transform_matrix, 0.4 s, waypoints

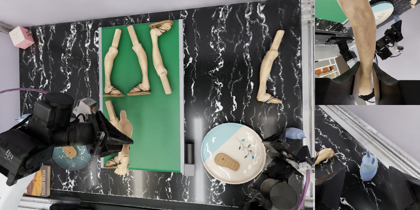R 339 -480 69, 73 -64 -24, -66 -75 -3, 76. L 349 -10 224, -8 -63 -77, 76 -54 36, 21. Camera 453 -198 705, -1 20 -98, -1 -98 -20
right matrix: 0.161 -0.663 0.731 0.339 -0.176 -0.748 -0.639 -0.480 0.971 -0.026 -0.237 0.069; gripper: 0.076
left matrix: 0.639 0.764 -0.084 0.349 0.559 -0.537 -0.632 -0.010 -0.528 0.357 -0.771 0.224; gripper: 0.021

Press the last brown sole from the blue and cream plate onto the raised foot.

right matrix: 0.185 -0.814 0.551 0.301 -0.491 -0.562 -0.666 -0.440 0.851 -0.147 -0.504 0.073; gripper: 0.075
left matrix: 0.639 0.764 -0.084 0.348 0.559 -0.537 -0.632 -0.010 -0.528 0.357 -0.770 0.224; gripper: 0.000
